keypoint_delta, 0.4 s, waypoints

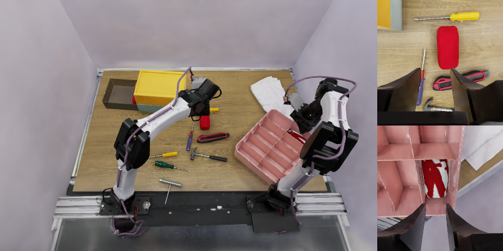R 501 835 466, -9 99 13, 70 -3 72, 29. L 46 819 547, 7 78 63, 100 -8 -1, 42. Camera 961, 0 87 50, 100 0 0

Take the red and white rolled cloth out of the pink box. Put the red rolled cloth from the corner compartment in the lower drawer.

R503507500493497498486501493 L531528506474506502482495498
